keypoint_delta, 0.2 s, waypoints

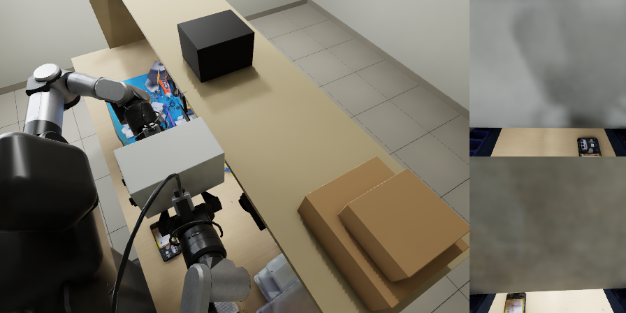R -139 678 310, -41 35 84, 90 -2 44, 103. L -181 677 384, 50 34 -80, -85 1 -53, 102. Camera 1060, 1 83 55, 100 -1 0

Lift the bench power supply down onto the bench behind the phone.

R498511502494499497502498502 L499512498495500497504499500
